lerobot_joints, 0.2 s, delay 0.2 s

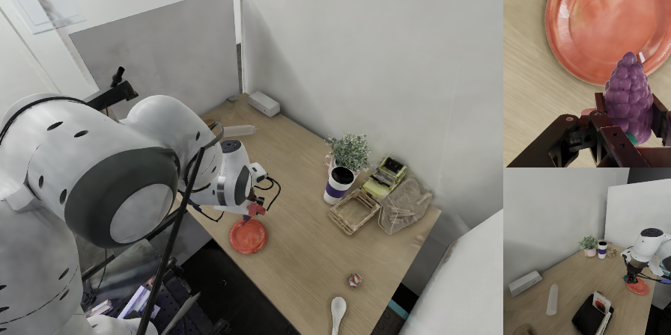R joints 0 25 8 -134 -32 159 6, 513 66 67, 6 -14 -99, -47 87 -15, 40. Camera 212 -241 868, 45 43 -78, 70 -72 0
{"j1.pos": -0.4, "j2.pos": 24.9, "j3.pos": 7.5, "j4.pos": -133.6, "j5.pos": -32.1, "j6.pos": 158.5, "j7.pos": 6.4, "grip.pos": 46}

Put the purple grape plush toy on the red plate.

{"j1.pos": 1.0, "j2.pos": 20.0, "j3.pos": 2.6, "j4.pos": -144.3, "j5.pos": -39.9, "j6.pos": 165.5, "j7.pos": 12.1, "grip.pos": 0}
